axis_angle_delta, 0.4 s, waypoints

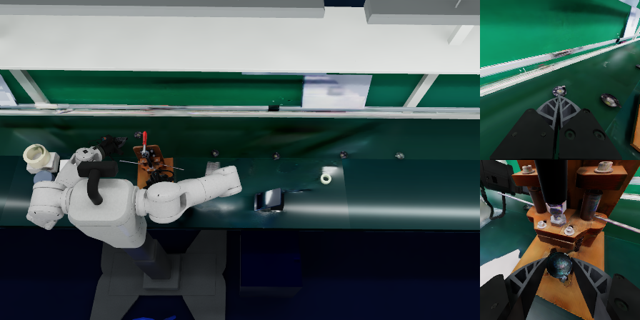R 290 -59 59, 65 38 -66, 44 -90 -8, 42. L 513 121 69, 72 -53 -45, -59 -81 0, 0. Camera -487 -469 1817, 45 0 -89, 1 -100 1

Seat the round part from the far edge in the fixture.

right position: 0.2 0.6 -0.2; rotation: -0.32 -0.87 0.38 0.2; gripper: 3.0
left position: 0.0 0.0 -0.1; rotation: 0.40 -0.75 -0.52 0.3
